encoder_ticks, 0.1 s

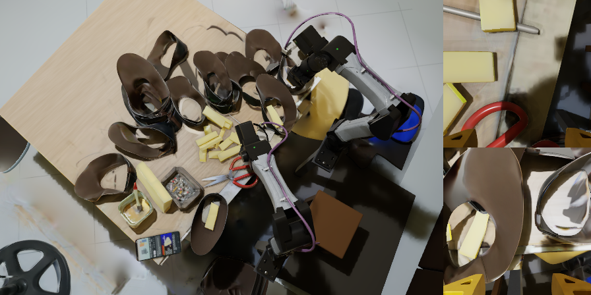R joints -16 75 79 -77 -1 -3, 253 -299 219, 30 -6 -95, -21 -98 -1, 37. L joints -40 97 71 -53 14 44, 241 -22 93, -1 -30 -95, -100 -7 3, 49. Camera 199 292 1251, 13 -22 -97, -86 -51 0
1870,2901,2949,1173,2033,2009,37,1593,3155,2861,1448,2204,2554,49

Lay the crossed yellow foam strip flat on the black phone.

1871,2902,2950,1175,2033,2010,37,1536,3207,2915,1525,2215,2479,49
